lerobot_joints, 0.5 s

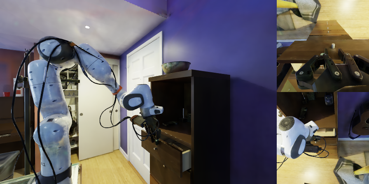R joints -2 -11 -8 -147 -3 150 -8, 489 -84 199, 25 -3 -97, -2 100 -4, 35. Camera 110 -629 493, 44 90 0, 90 -44 0
{"j1.pos": -1.9, "j2.pos": -10.7, "j3.pos": -8.2, "j4.pos": -147.2, "j5.pos": -2.9, "j6.pos": 150.5, "j7.pos": -8.2, "grip.pos": 41}

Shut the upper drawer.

{"j1.pos": -0.7, "j2.pos": -2.2, "j3.pos": -7.0, "j4.pos": -142.3, "j5.pos": -2.7, "j6.pos": 161.3, "j7.pos": -6.4, "grip.pos": 40}
